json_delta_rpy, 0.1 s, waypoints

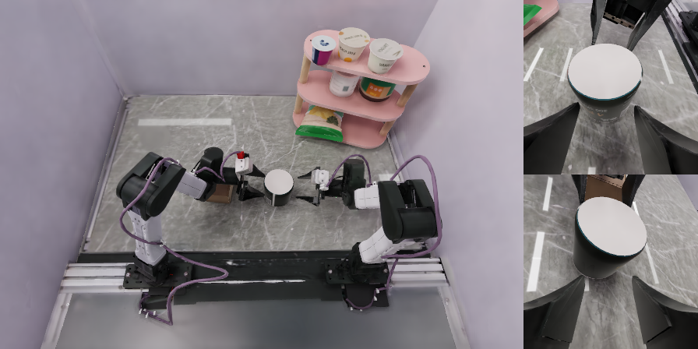R 271 -144 83, 20 96 -21, 93 -11 36, 66. L 280 -14 93, -1 -99 -15, -100 1 1, 73. Camera -187 17 949, 51 -3 -86, -2 -100 3

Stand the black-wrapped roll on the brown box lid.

{"right": {"position": {"x": -4.0, "y": -7.3, "z": -10.6}, "rotation": {"roll": -1.8, "pitch": -19.6, "yaw": 3.9}, "grip": 0.67}, "left": {"position": {"x": -0.3, "y": 1.6, "z": -14.5}, "rotation": {"roll": 1.0, "pitch": 0.8, "yaw": 2.2}, "grip": 0.85}}
